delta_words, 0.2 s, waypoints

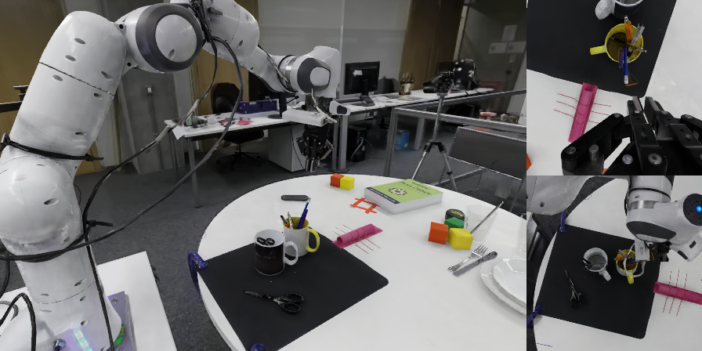R 141 318 869, -11 99 -7, -72 -3 69, 11. Camera 576, -1 37 93, 100 3 0

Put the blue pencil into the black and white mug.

R down 25 near 6 tipnear 1 cw 1 tipleft 1 open 25
